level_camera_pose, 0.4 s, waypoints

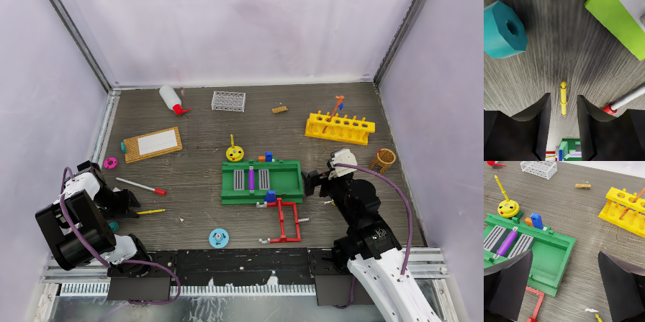R 192 748 397, -34 17 92, 94 0 35, 79. L -388 922 341, 5 100 2, -12 -1 99, 30. Camera 950, -3 87 50, 100 3 0
R548687349466517592594500535079 L403730335505600502488499599030

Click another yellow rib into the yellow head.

R548687349466518592594500535079 L404733334507600500486501599031
